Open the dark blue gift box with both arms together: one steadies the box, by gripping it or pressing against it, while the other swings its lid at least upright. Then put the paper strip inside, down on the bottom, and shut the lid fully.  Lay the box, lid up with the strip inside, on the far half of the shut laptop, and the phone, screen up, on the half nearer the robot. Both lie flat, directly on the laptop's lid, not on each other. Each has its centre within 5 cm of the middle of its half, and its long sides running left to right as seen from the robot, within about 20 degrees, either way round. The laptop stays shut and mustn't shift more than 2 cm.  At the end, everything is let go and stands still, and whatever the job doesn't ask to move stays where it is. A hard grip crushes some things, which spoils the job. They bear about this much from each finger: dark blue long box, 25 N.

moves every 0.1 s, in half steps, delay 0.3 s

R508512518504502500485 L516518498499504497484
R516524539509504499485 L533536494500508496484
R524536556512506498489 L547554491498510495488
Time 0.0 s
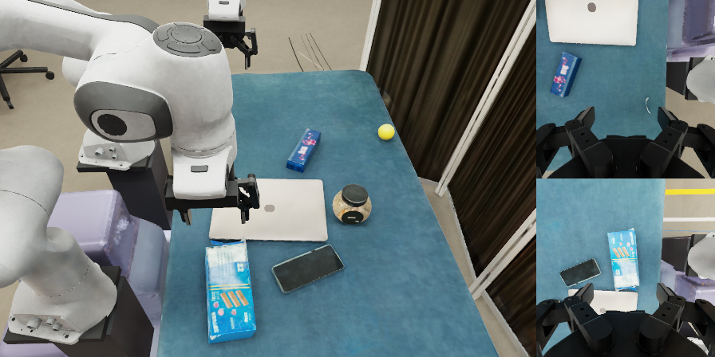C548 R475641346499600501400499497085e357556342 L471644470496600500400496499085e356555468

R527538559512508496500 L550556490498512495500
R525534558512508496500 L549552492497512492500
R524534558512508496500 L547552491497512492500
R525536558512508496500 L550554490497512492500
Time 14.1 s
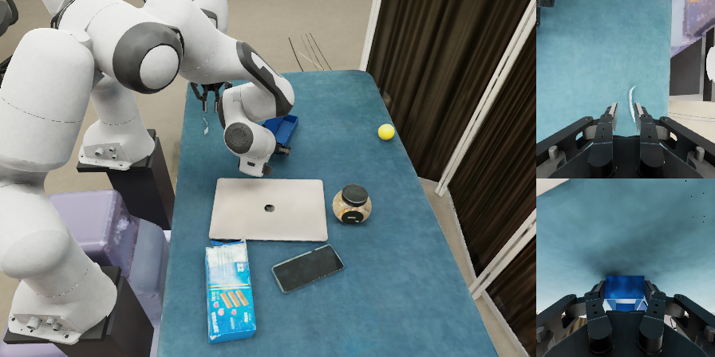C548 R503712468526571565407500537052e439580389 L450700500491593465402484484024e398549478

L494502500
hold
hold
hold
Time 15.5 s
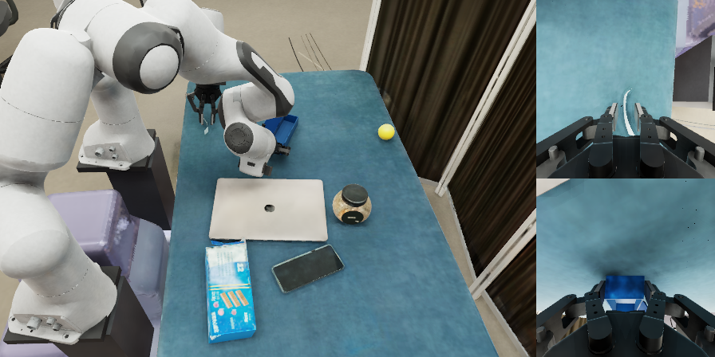C548 R503712468526571565407500537052e439580389 L447710497491593463403483481021e410551481

hold
hold
L502486505
L502472512
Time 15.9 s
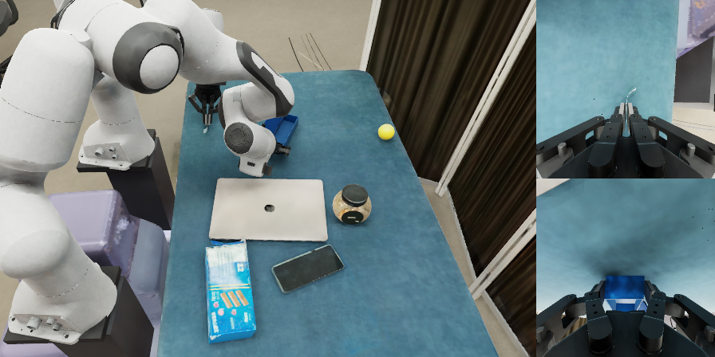C548 R503712468526571565407500537052e439580389 L447710497491593463403483481003e409551481

L504444521
L504430526
L503438523
L501456518
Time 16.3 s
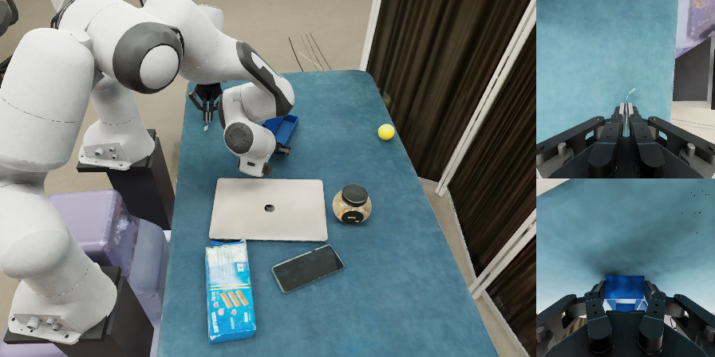C548 R503712468526571565407500537052e439580389 L448707499492593463403484481003e406550480

L497484507
L499494502
hold
hold
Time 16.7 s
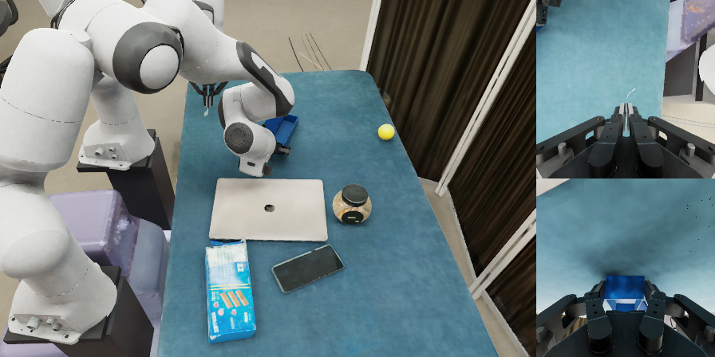C548 R503712468526571565407500537052e439580389 L449696503492592463403484481003e393548478

hold
L519488495501506498497
L538476492501510498497
L559464488499512497497
L562462487499512497497
L559466488498514495497
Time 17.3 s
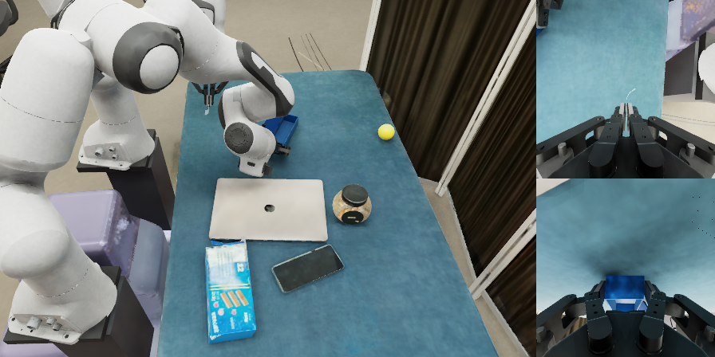C548 R503712468526571565407500537052e439580389 L452694502491593464402485484003e393548477

L560472486500514496497
L564474488499514497497
L566476487499514497497
L569480486497514497497
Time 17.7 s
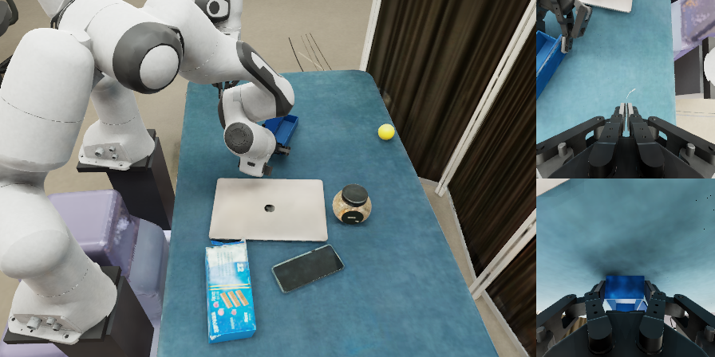C548 R503712468526571565407500537052e439580389 L464687500491593464401488494003e395548476

L568484487498514495497
L568488487499514497497
L571492486499514497497
L573496487497514497497
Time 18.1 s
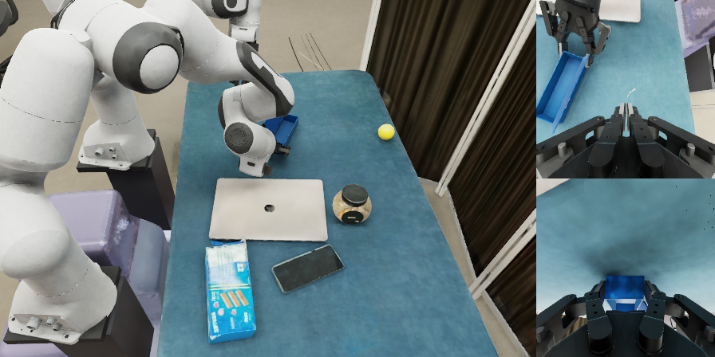C548 R503712468526571565407500537052e439580389 L476683497490593465401490504003e401549476

L573500487498514495497
L571502486500514496497
L571504486500514496497
L571508486497514497497
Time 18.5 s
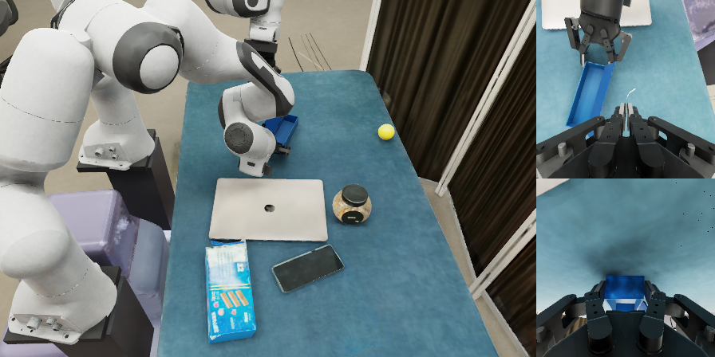C548 R503712468526571565407500537052e439580389 L493681494489593466401494516003e412551476

L563528490497518497497
L554544490498520495497
L544548493500516496497
L525556497500512496497
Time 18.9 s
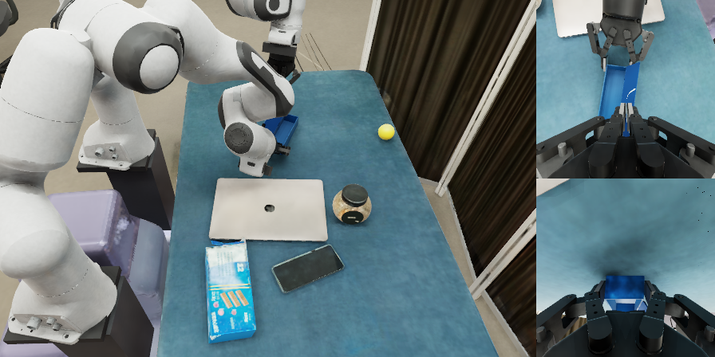C548 R503712468526571565407500537052e439580389 L505683491488594467403496525003e421554476

L509564499499510497497
L499554502
L502544501
L504536500
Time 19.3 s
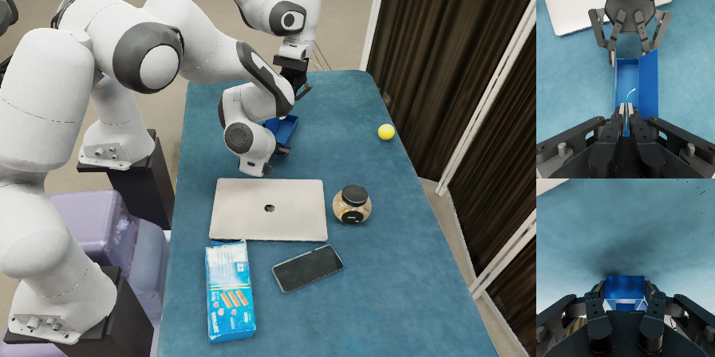C548 R503712468526571565407500537052e439580389 L512695490486594468407499537003e433560477

L502544501
L502546501
L504528500
L504518500
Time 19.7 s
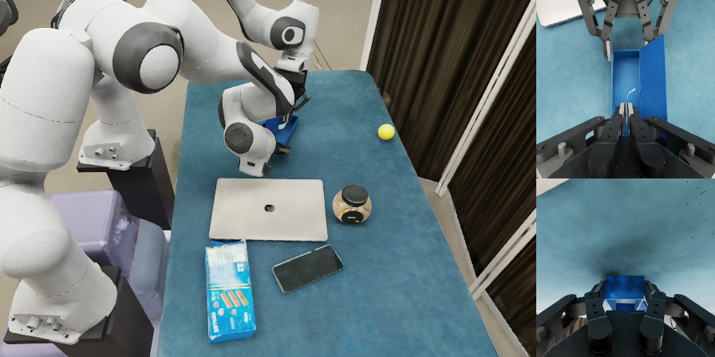C548 R503712468526571565407500537052e439580389 L511703490486594468407499537003e438563478

L504512502499500497514
L502506501499500497507
L502500501501500498506
hold
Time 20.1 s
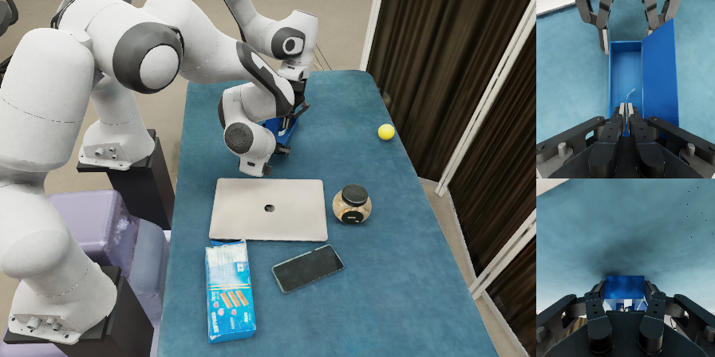C548 R503712468526571565407500537052e439580389 L512709490486594468407499537005e441566478

L500480500
L500462500
L495434502
L487424505
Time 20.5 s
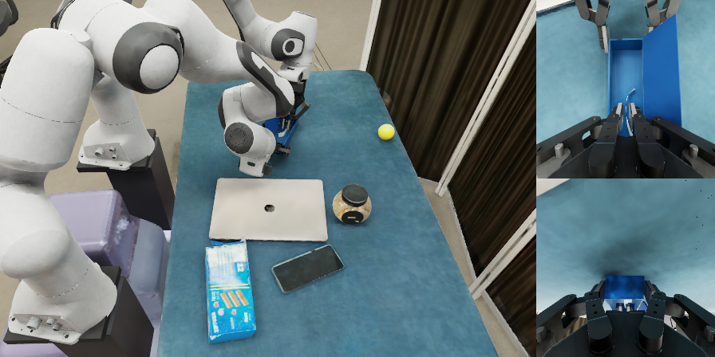C548 R503712468526571565407500537052e439580389 L512709490487594468407500537010e440565478

L484436506
L488452504
L493482501
L496496500
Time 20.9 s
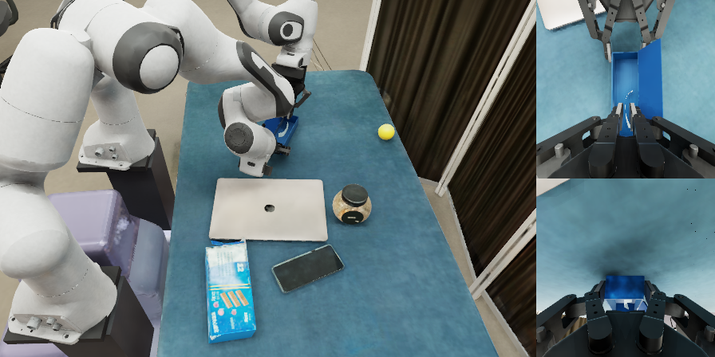C548 R503712468526571565407500537052e439580389 L511694491488594468407500537010e434561477

hold
hold
hold
hold
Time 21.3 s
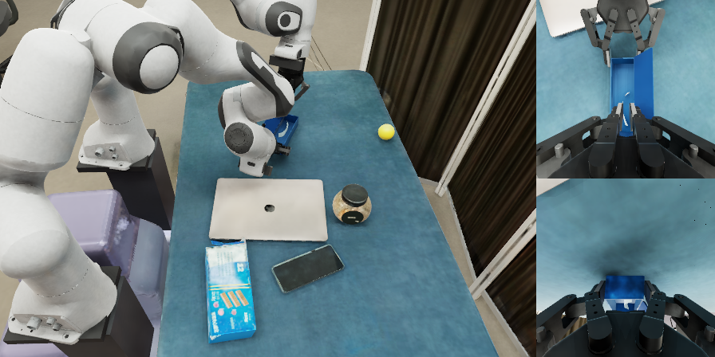C548 R503712468526571565407500537052e439580389 L510692491487594468407500537010e430558477

L480500507508500497500
L461500510518500492500
L436498512529500488500
L427496513531500487500
L450498510521500491500
L454504511521500491500
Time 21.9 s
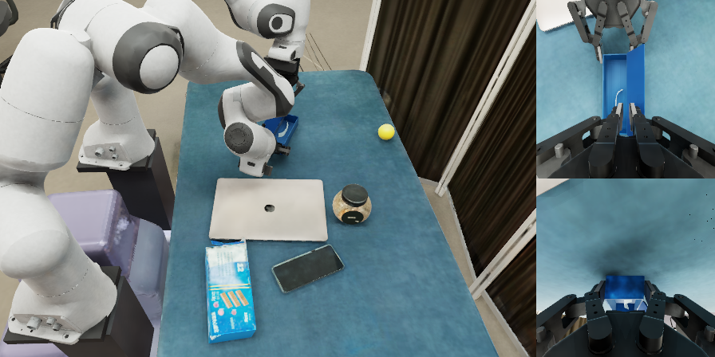C548 R503712468526571565407500537052e439580389 L505692493490597477407500537010e425556476

L450510516526500489500
L463526506521498491500
L489538495505498498500
L537524494
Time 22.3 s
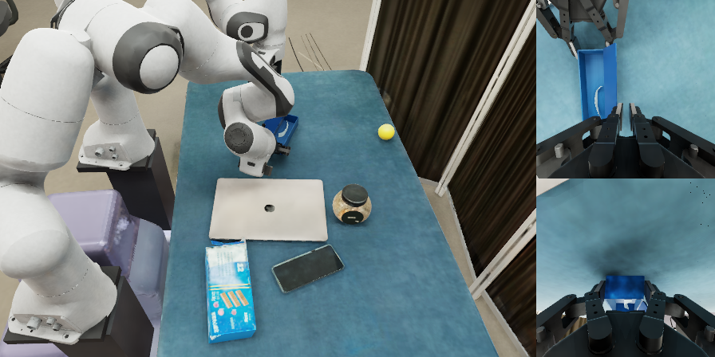C548 R503712468526571565407500537052e439580389 L493692496499600497407500538010e415552474

L547506485
L549484477
L548482479
L552500479
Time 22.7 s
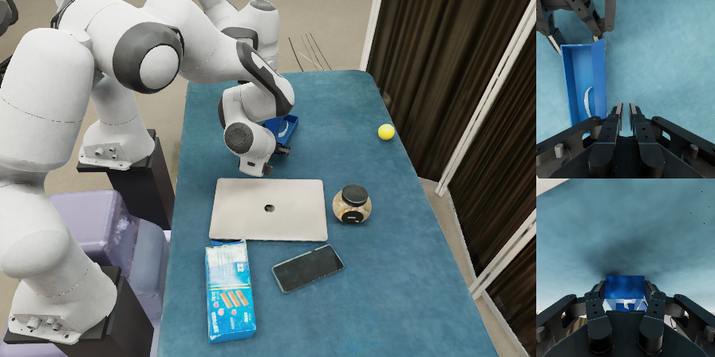C548 R503712468526571565407500537052e439580389 L496697494500600500407500537010e417552474

L552516479
L542536483
L533540488
L519528495
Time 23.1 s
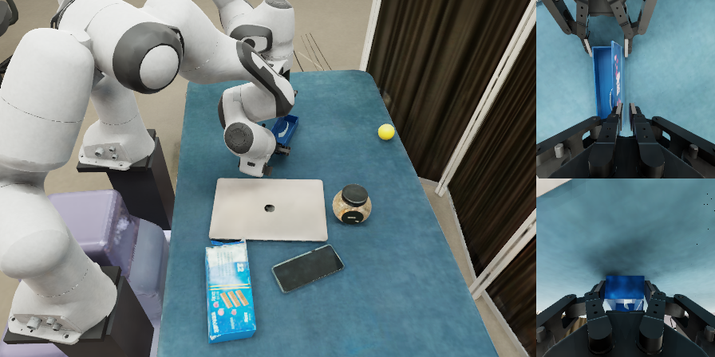C548 R503712468526571565407500537052e439580389 L506696490500600500407500537010e422554472

L510522496
L505520498
L503520499
L503518499
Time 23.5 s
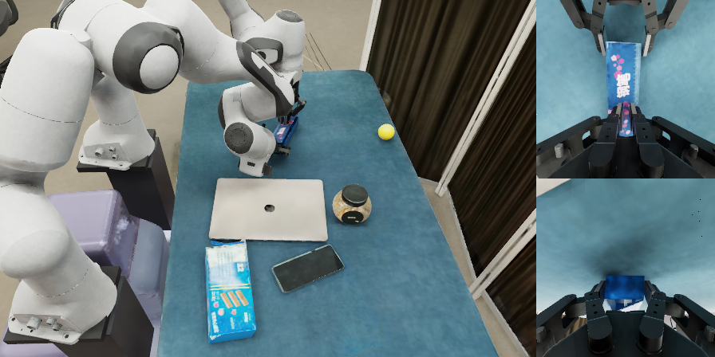C548 R502712468526571565407500537052e439580389 L510702488499600500407500537010e430558472

L503510499
L503508499
L502506501
L500504496500500500540
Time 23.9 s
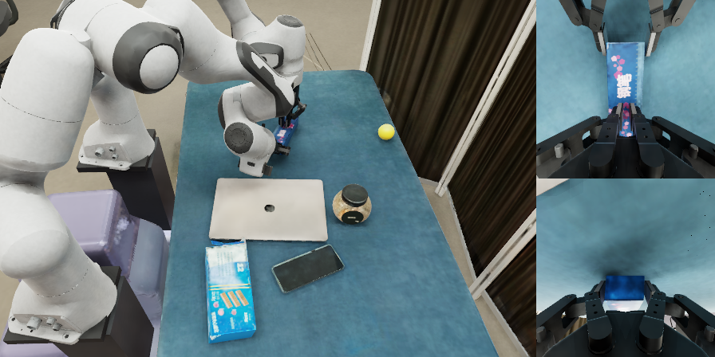C548 R502712468526571565407500537052e439580389 L510704488499600500407500537010e432559472

L498500490500500500540
L495498485500500500540
L495496485500498500540
L495492487500498500534
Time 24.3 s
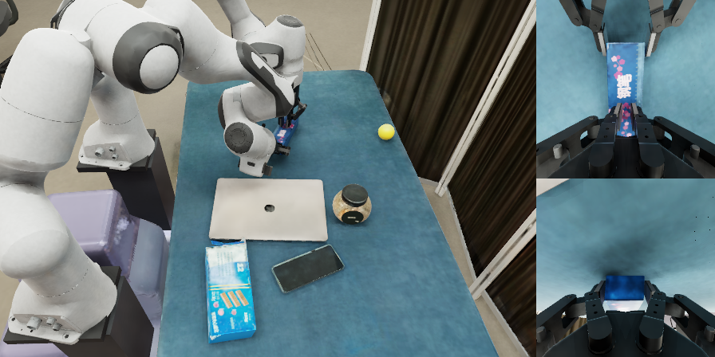C548 R503712468526571565407500537052e439580389 L510705487500600500407500537023e431559471

L495494491500498500526
L496496494500500500517
L498500499500500500508
hold
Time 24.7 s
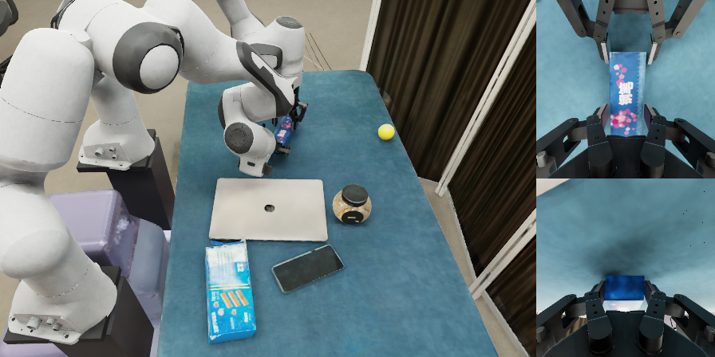C548 R503712468526571565407500537052e439580389 L510704484500600500407500536058e431558471

hold
R500500500500500500516 L499516502
R500502500500500500516 L499530502
R500502500500500500513 L499538502
